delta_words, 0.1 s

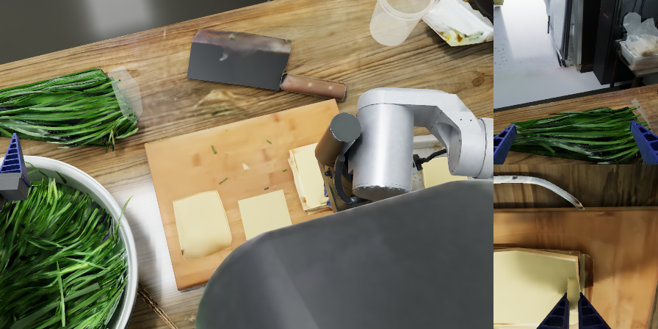R 140 856 171, 0 100 0, 26 0 -96, 9. L -366 671 213, -1 29 96, 100 -4 3, 103. Camera 900, 0 97 26, 100 0 0

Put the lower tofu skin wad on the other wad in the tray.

R up 13 away 1 tipaway 0 close 7
